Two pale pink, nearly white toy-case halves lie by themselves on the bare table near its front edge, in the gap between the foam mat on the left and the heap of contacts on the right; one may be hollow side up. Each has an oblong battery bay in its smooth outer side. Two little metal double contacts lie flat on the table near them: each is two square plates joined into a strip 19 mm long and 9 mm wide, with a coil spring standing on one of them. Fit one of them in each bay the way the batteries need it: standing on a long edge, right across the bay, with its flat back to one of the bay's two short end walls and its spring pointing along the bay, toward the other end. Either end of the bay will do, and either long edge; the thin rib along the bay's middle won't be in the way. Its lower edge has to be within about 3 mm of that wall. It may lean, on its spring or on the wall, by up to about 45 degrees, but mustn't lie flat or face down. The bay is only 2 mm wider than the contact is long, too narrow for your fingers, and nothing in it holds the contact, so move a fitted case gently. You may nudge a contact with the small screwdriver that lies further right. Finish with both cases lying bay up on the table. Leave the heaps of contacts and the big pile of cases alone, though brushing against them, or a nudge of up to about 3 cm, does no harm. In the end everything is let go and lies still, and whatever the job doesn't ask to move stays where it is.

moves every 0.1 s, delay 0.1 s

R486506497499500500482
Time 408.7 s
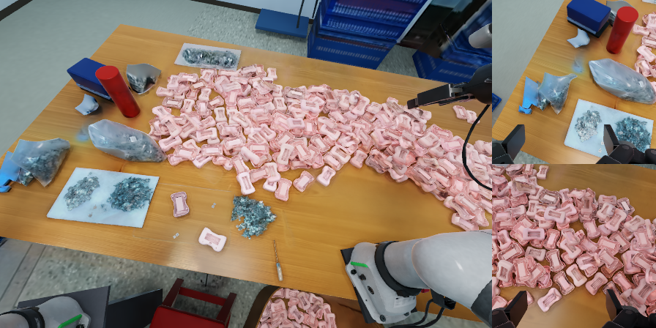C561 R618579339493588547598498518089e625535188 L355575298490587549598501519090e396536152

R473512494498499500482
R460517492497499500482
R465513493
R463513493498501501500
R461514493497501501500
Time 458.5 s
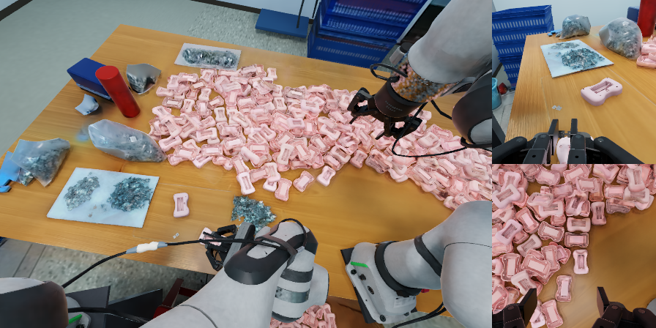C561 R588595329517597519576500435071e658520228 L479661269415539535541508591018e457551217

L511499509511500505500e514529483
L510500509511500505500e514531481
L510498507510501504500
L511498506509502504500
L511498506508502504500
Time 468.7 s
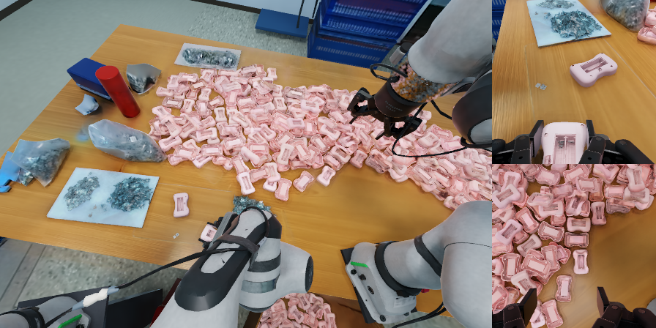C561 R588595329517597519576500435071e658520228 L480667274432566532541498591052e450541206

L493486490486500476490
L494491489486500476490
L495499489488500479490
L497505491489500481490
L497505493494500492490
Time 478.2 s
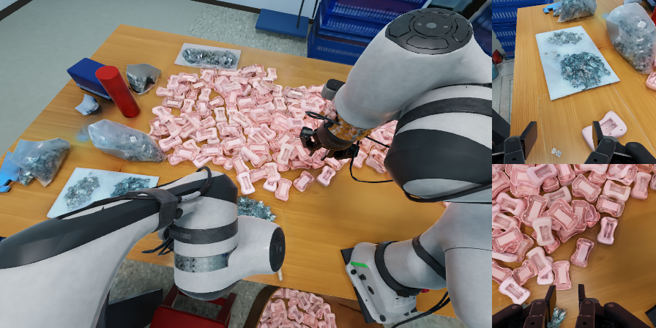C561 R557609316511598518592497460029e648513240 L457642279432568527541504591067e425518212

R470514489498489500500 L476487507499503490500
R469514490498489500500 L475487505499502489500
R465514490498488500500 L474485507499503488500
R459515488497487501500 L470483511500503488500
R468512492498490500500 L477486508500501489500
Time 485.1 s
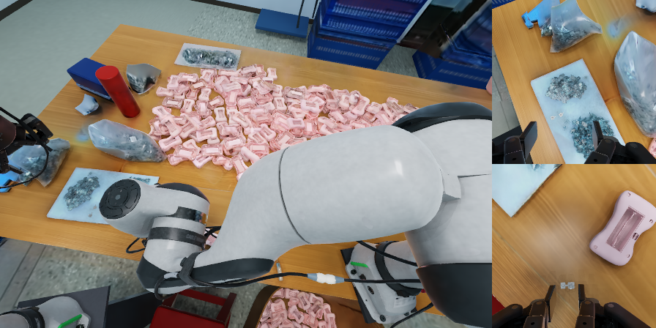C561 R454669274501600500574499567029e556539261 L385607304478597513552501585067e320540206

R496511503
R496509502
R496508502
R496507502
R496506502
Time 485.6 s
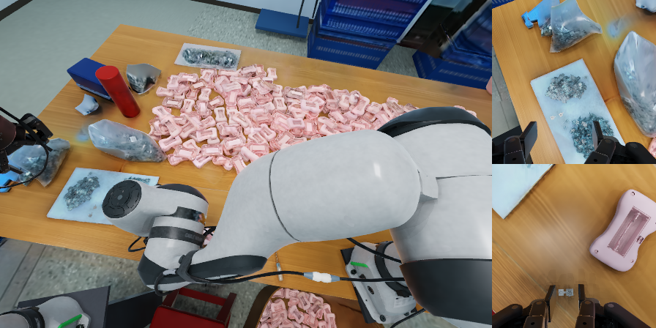C561 R454672274501600500575499567029e555542262 L385607304478597513552501585067e320540206

R496506502
R496506502
R496505502
R496504502
R496503503
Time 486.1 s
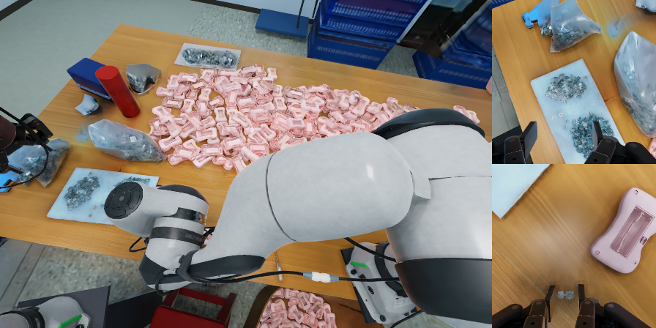C561 R454673274501600500575499567029e554542262 L385607304478597513552501585067e320540206

R496502503
R497502502
R499501502
R500501502
hold
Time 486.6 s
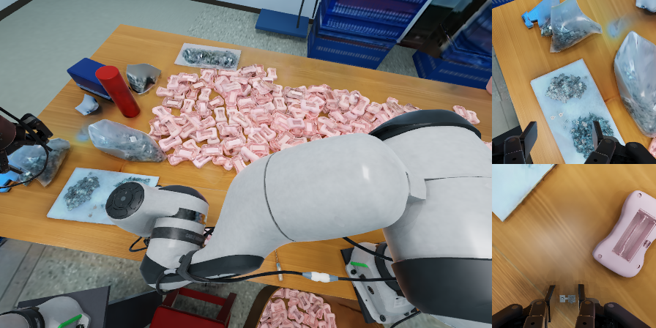C561 R453674274500600500574500567029e554543262 L385607304478597513552501585067e320540206

hold
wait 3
R500500500
R499501500
R499501500500499500488
R499501500500499500488
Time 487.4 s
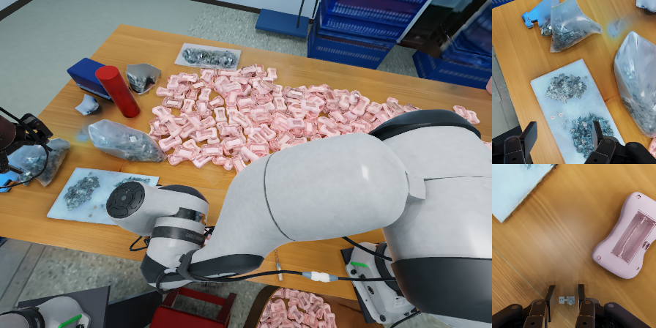C561 R453674275500600500574500567029e554543262 L385607304478597513552500585067e320540206

R499500500500499500489
hold
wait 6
R500494500
R501488500
R501482501503501501500
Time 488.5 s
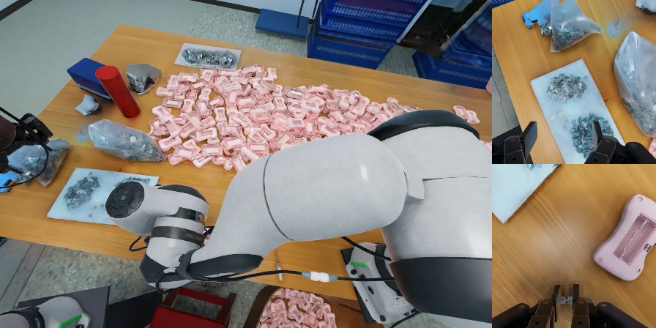C561 R452674275499600500574500568018e554543261 L385607304478597513552500585067e320540206

R503477502505502502500
R505473505510504504500
R507471507514507506500
R511472509518509508500
R515473509519511509500
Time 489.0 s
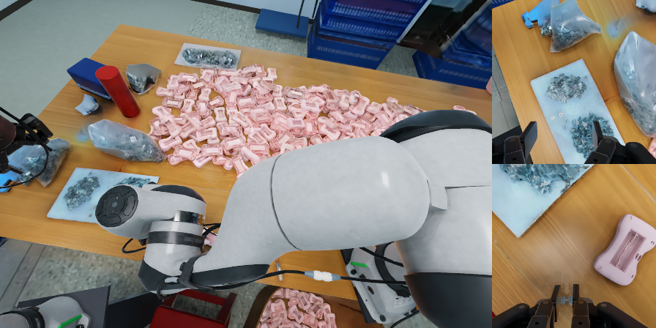C561 R449667278494599512575497566018e555540257 L385607304478597513552500585067e320540206

R517475511520511510500
R518477514520511511500
R518480516520511512500
R518482518520511512500
R518484519519511512500
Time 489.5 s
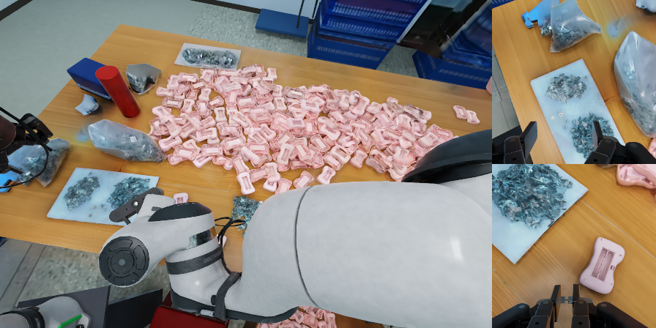C561 R449660283484591539582490556018e558535247 L385607304478597513552500585067e320540206

R517486519519511512500
R516488520519511512500
R514492521519511512500
R513498523519511512500
R512501525520511512500
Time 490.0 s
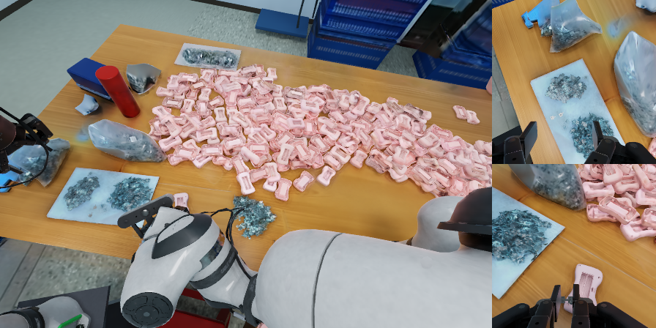C561 R451654290478574563589489544018e560536235 L385607304478597513552500585067e320540206

R512505526521511512500
R510507526521511512500
R507509524522511512500
R503509521521509512500
R500508517517507510500
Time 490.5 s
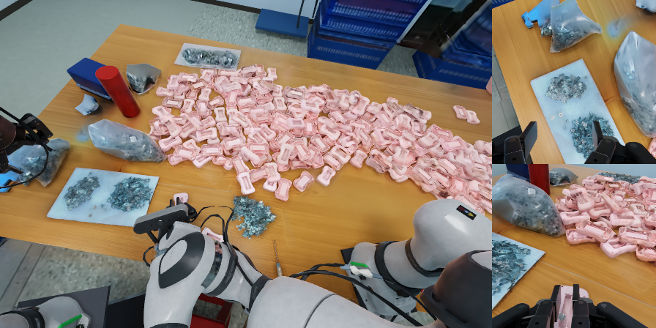C561 R455656298479550584596492529018e556546222 L385607304478597513552500585067e320540206

R499507514515506509500
R500505513512505508500
R501504512512505508500
R502501510508504506500
R502502509508504506500
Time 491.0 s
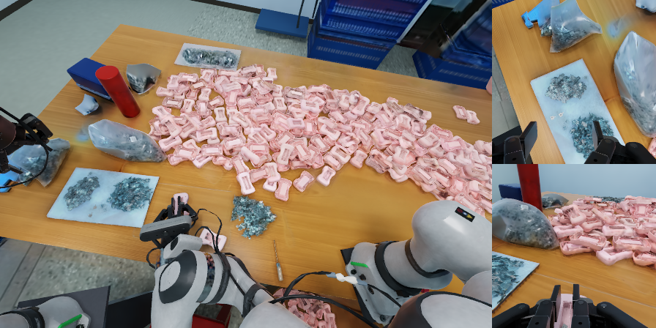C561 R454660300480536591597495523018e553557215 L385607304478597513552500585067e320540206

R503502508508504506500
R504502508508504506500
R505503507507504506500
R505503506505503505500
R505501506503503504500
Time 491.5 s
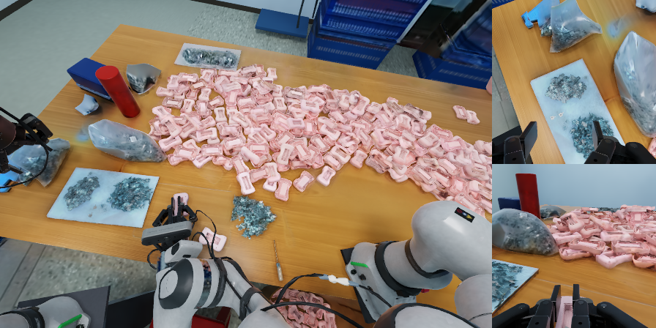C561 R454661301481528594598497521017e551563213 L385607304478597513552500585067e320540206

R506499506502503503500
R506497507501503503500
R507497507500503503500
R508498507500503503500
R508499506500502502500
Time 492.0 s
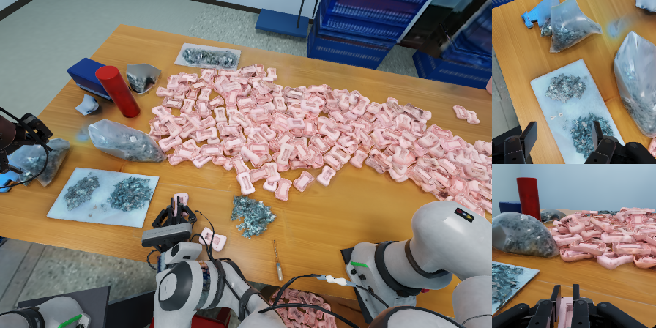C561 R453661301481525595598498520017e551565212 L385607304478597513552500585067e320540206

R508501504
R508502502
R507502501
R505501499
R502500499
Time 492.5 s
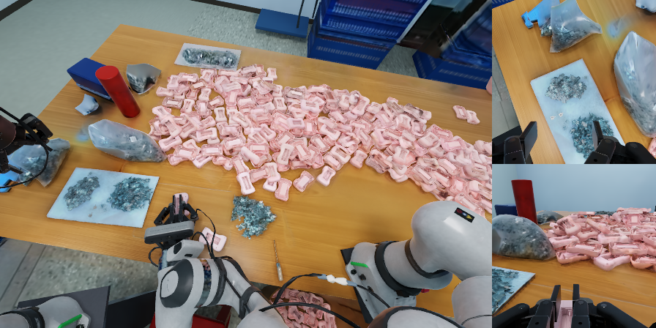C561 R455661303482525595598500518017e551565212 L385607304478597513552500585067e320540206

hold
hold
hold
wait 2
R514483500497502500500
R527465500495503501500
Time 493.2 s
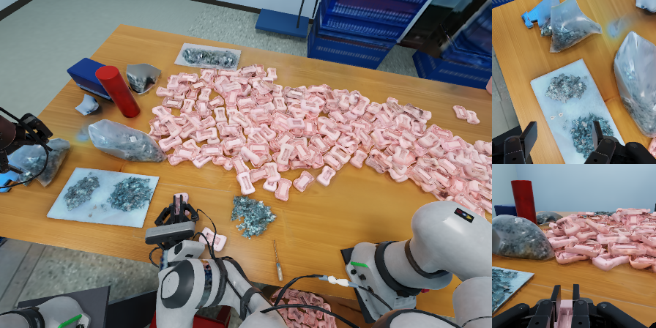C561 R455661303482524595598500518017e553562212 L385607304478597513552500585067e320540206

R544453499492505501500
R556449496488507502500
R564452495485509502500
R568457494482510503500
R564466495482510503500
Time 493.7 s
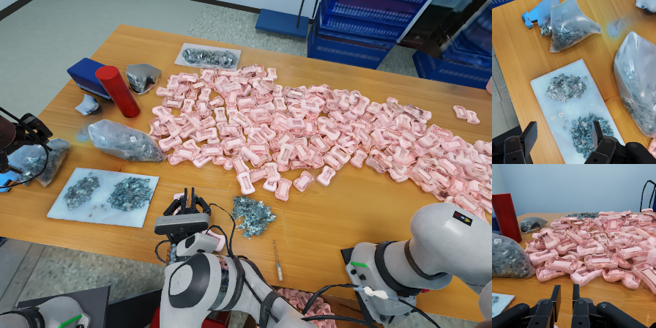C561 R469645304489531594599504510017e561547212 L385607304478597513552500585067e320540206

R560473495483509502500
R550480495486508502500
R547481495488508502500
R545479496489508502500
R540479496490507503500
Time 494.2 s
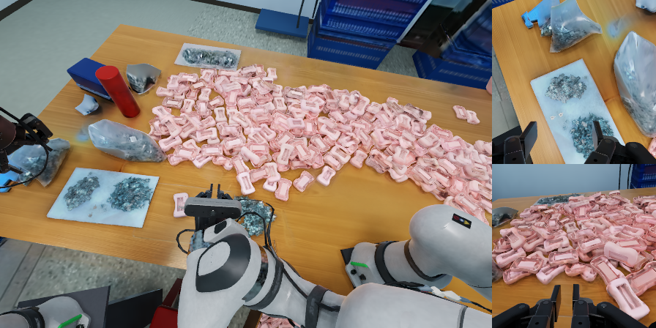C561 R491637304500549587600509496017e577524225 L385607304478597513552500585067e320540206

R541478496489507503500
R543476496488508504500
R539476497489507504500
R539475497488507505500
R539473498488507505500
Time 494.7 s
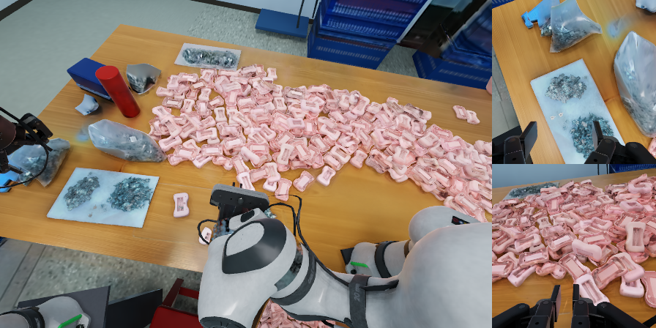C561 R506634303508559581598509484017e589515238 L385607304478597513552500585067e320540206

R535473499489506505500
R536472500489506506500
R537471502489506507500
R534472504490506507500
R535470506490507508500
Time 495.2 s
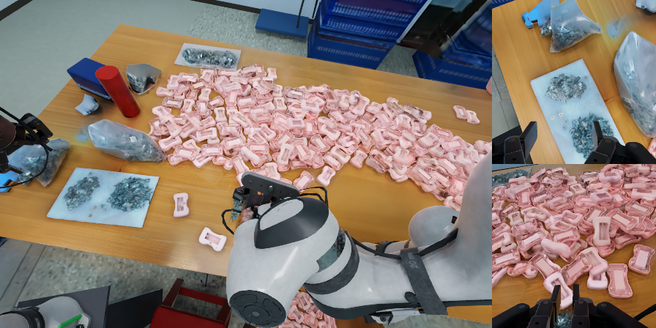C561 R524629301515571569596508472017e609510261 L385607304478597513552500585067e320540206

R536468507490507508500
R533468509492507508500
R535466509491507508500
R538465509491508508500
R537465509491508508500
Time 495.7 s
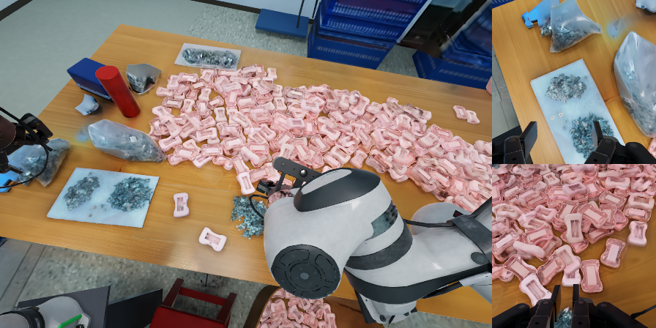C561 R538624301518580558592507462017e631514278 L385607304478597513552500585067e320540206

R540465508490508507500
R542464508490508507500
R540465509491508506500
R542465509491508506500
R544465510490508506500
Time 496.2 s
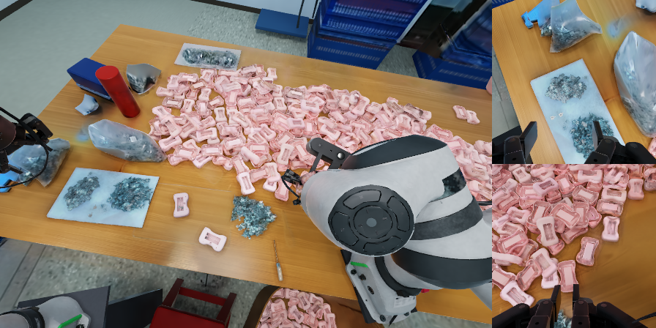C561 R551618300520587546587506452017e651523284 L385607304478597513552500585067e320540206

R542467510491508506500
R543466511491508507500
R544467510492508507500
R543468510493508506500
R533473510496506506500
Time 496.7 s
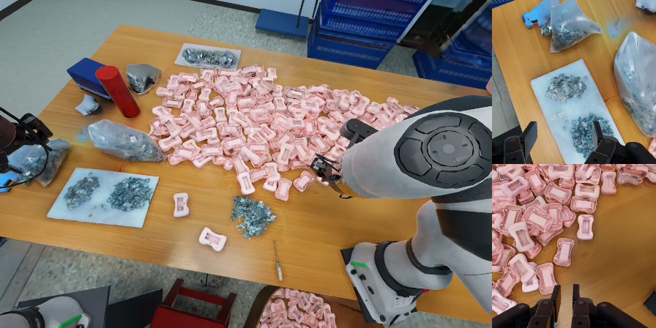C561 R567611300520593530581501442017e670535283 L385607304478597513552500585067e320540206

R529475510497505505500
R526477510497505504500
R525477510498505503500
R523478511498504503500e524523486
R521478511499504503500e522521487
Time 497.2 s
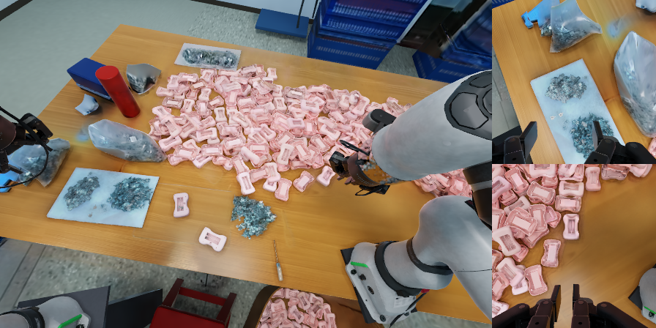C561 R575608299519596523578499438017e680543280 L385607304478597513552500585067e320540206

R519478511499503503500
R518479511500503503500
R518479512500504503500
R519478512500504503500
R517479512500504503500
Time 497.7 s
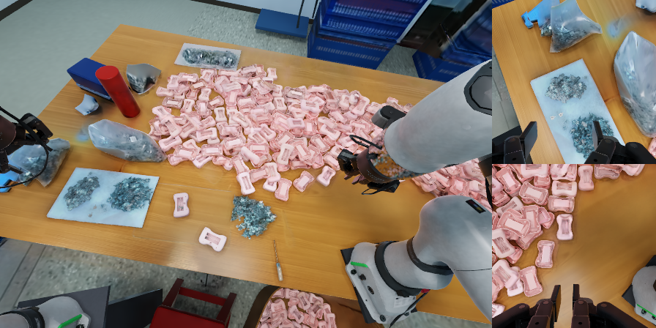C561 R578607299519596519577498436017e683547279 L385607304478597513552500585067e320540206

R514479512501503503500
R512480512502502503500
R511481512502502502500
R510482512502502502500
R510482512502502502500
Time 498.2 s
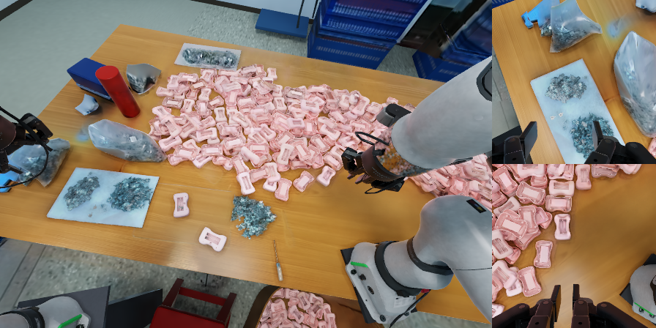C561 R580606299518597518577498436017e685549278 L385607304478597513552500585067e320540206

R509483511502502502500
R506487508
R503493504
hold
R498501499
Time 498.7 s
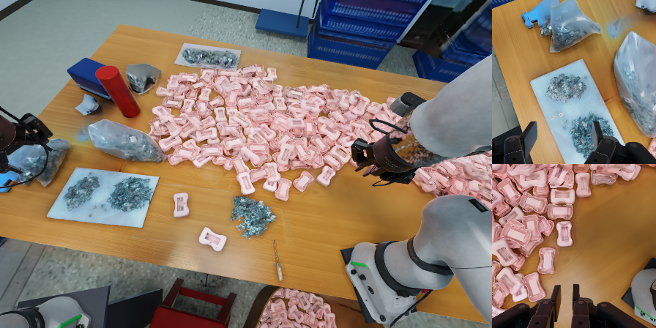C561 R583602302516597520575501434017e687551274 L385607304478597513552500585067e320540206

R498502499
R498502499
R498502499
R498502499
R498502499
R498502499
R498502500
hold
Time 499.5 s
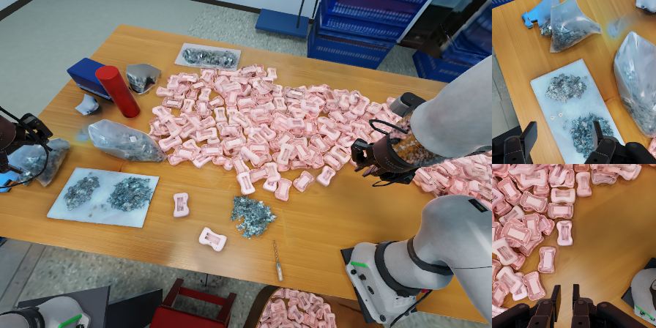C561 R582602302516597520576501435017e687551275 L385607304478597513552500585067e320540206

hold
hold
hold
hold
hold
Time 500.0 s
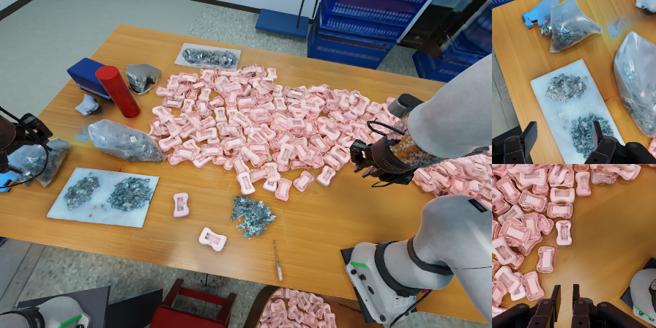C561 R582602302517597519576500435017e687551275 L385607304478597513552500585067e320540206

hold
hold
hold
R486504500503498500540
R472510499505495499540
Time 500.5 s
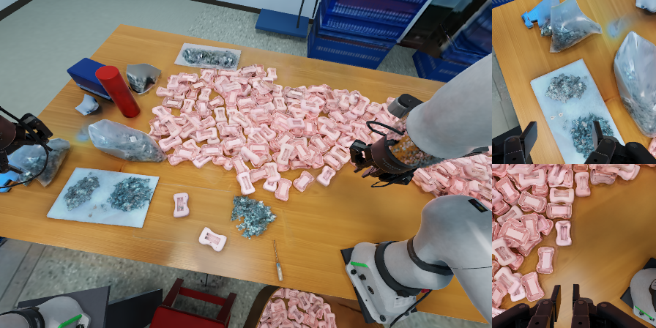C561 R582603302517597519575500434018e686550276 L385607304478597513552500585067e320540206

R460515498507492498540
R454520498509491496533
R453522498510491495521e453451512
R454523499511491495508e449449506
R469516502508493496500
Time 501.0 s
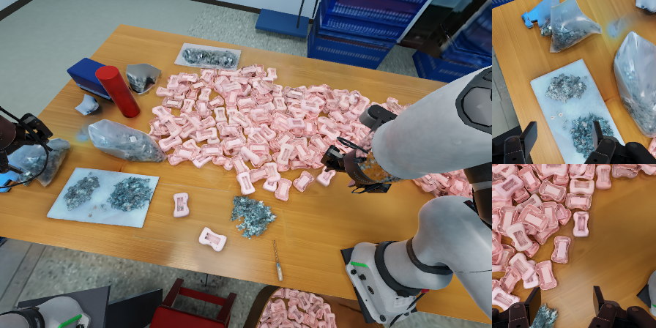C561 R565608299515595528582504443064e675539281 L385607304478597513552500585067e320540206

R470515504508494496500
R467514505508493497500
R459515504509492498500
R469511503507494498500
R467512502508494497500
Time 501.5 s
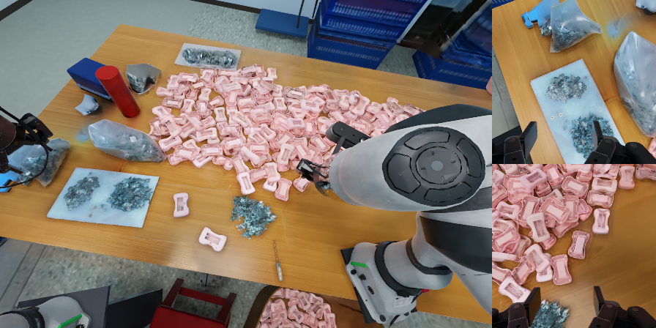C561 R553614299515591538587506450064e659526281 L385607304478597513552500585067e320540206

R463513503508493497500
R457515503509491497500e442467481
R454518503510491497500e436466475
R453518504511491496500
R452519505511491496500
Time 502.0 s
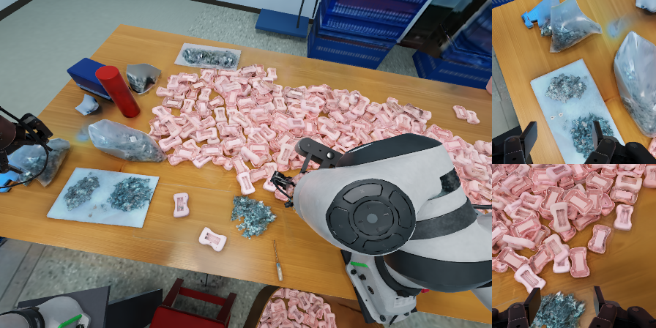C561 R540619297512588545591508459064e644517278 L385607304478597513552500585067e320540206

R465513506509494497500
R465513506509494497500
R463514506509493497500
R458516505509491498500
R468512506508493498500
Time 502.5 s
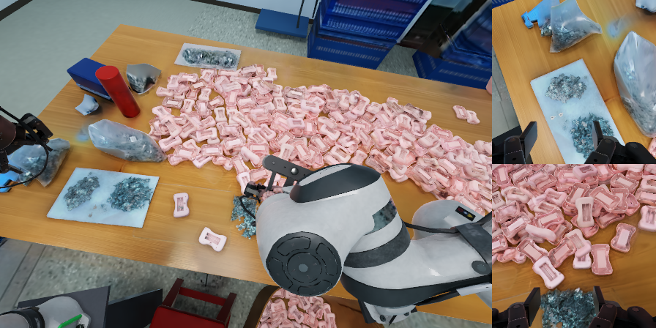C561 R526625296511583554594509467064e623510268 L385607304478597513552500585067e320540206

R466513506509493497500e453496463
R463514505509492497500
R458517504509491497500
R455519503510490496500
R453521502510490495500
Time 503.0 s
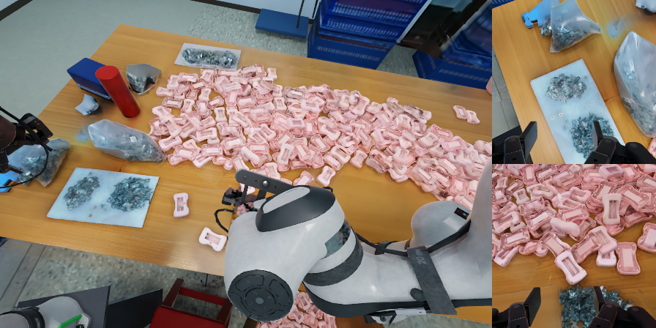C561 R512630296506578562597511476064e606509256 L385607304478597513552500585067e320540206

R453522502510490494500
R466516502507492495500
R467517502507493495500
R466517502507492495500
R461519501507491495500
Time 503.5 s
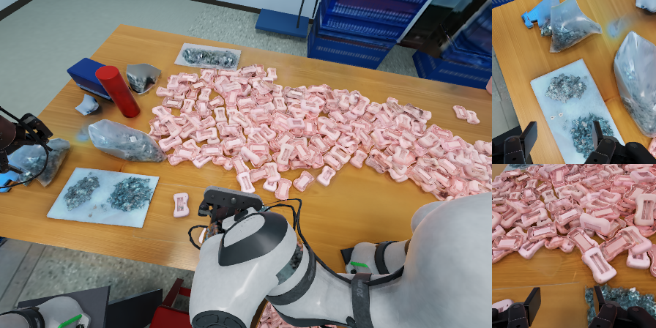C561 R497637295501570571599511488064e588515241 L385607304478597513552500585067e320540206

R457522501507491494500
R456524502508491494500e455532476
R455526503508491494500e455535479
R468520506505493494500
R467520509506493495500
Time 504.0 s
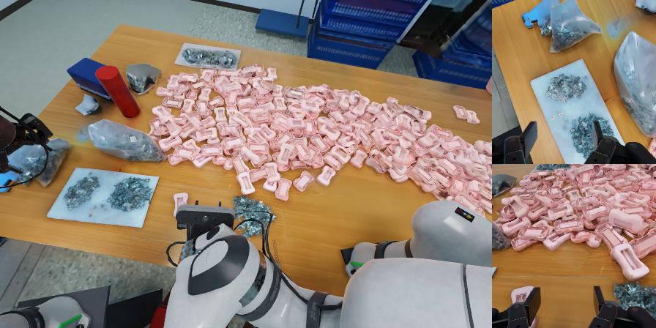C561 R482644292495563578600509499064e575524231 L385607304478597513552500585067e320540206

R465519509506492495500
R460521508507491495500
R468516508506492495500
R469517509506493495500
R472517510505493495500
